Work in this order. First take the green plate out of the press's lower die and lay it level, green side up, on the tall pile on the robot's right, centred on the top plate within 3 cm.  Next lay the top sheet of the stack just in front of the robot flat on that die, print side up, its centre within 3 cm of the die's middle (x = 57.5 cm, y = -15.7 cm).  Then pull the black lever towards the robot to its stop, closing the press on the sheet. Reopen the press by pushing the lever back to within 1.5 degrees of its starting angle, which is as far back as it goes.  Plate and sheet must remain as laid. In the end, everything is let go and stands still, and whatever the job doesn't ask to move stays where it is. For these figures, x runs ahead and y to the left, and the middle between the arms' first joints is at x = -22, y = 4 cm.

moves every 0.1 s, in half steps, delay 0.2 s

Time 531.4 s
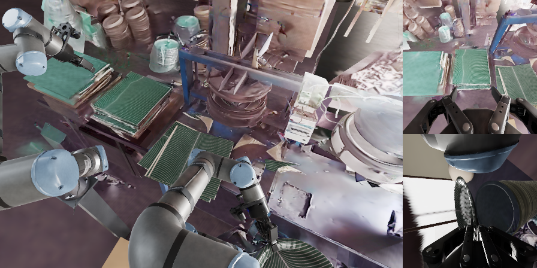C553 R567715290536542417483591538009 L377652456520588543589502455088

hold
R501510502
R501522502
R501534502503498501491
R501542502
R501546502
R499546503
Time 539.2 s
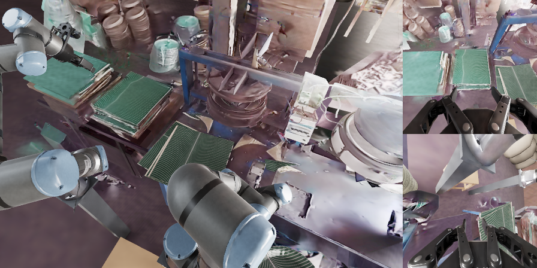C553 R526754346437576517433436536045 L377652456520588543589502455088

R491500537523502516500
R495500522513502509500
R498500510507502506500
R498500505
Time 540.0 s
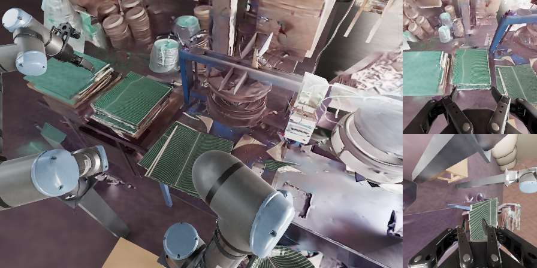C553 R524754356427562530443421524045 L377652456520588543589502455088

hold
R496510500500496500500
R490520502500494500500
R485528505500492500500
R481532507499490498500
R482526504499492498500
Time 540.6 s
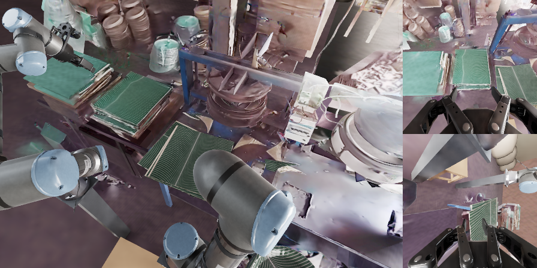C553 R523755356427562530443421523045 L377652456520588543589502455088

R480524505499494498500
R480522505
R483518506
R481518507
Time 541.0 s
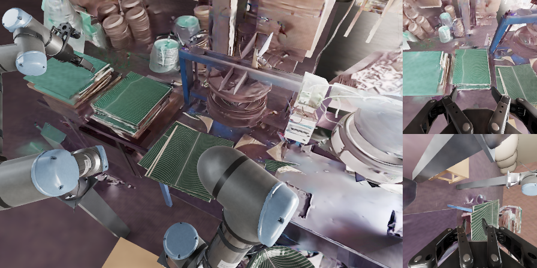C553 R521758357426562527442422521045 L377652456520588543589502455088

R481516507
R483514506
R485514505
R485512505
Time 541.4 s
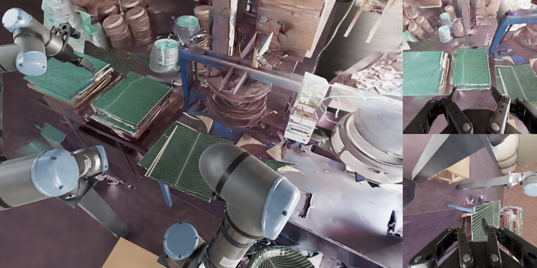C553 R519760357427562527442422521045 L377652456520588543589502455088

R486510504
R490508502500500500460
R494506501500500500460
R496504500500500500460
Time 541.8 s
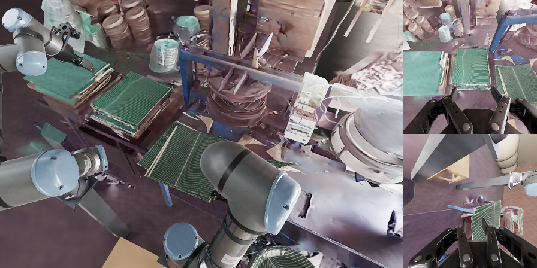C553 R517762358427562527442422521045 L377652456520588543589502455088

hold
R497500499498500501466
R497500499498500501481
R499500498498500501491
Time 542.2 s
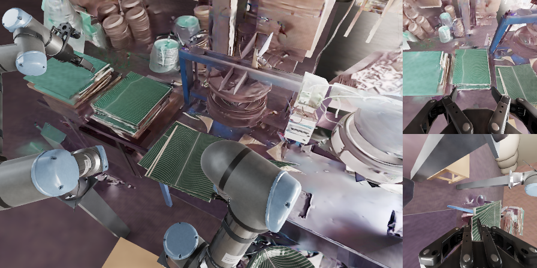C553 R517762358427562527442422521009 L377652456520588543589502455088

R500500500500500500491
R500500500500500500491
hold
hold
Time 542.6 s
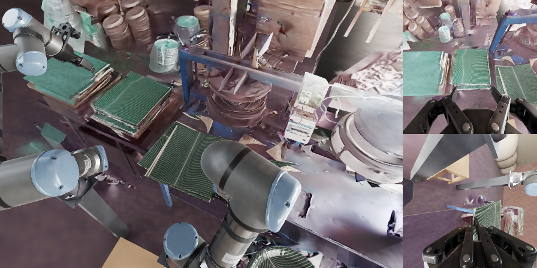C553 R517762358426562527442422521008 L377652456520588543589502455088

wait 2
R500490500
R499482498
R498472496
R497468495
R497474495
R498482496
R498490496
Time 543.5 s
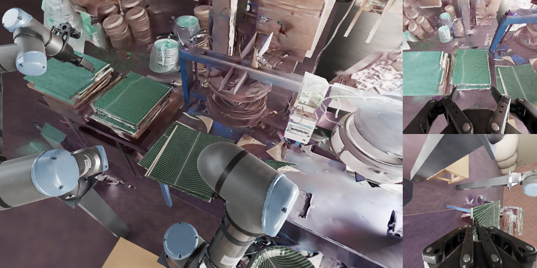C553 R516759358426562527442422521008 L377652456520588543589502455088

R499494498
hold
hold
hold
